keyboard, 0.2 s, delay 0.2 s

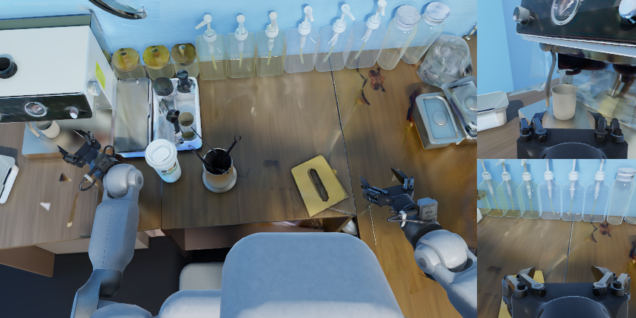R 354 1092 388, -20 58 79, 97 1 24, 89. L -541 1193 540, -77 28 58, 60 0 80, 66. Camera 1312, -1 93 37, 100 1 0

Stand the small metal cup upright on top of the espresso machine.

L> a16 f6 w10 x1
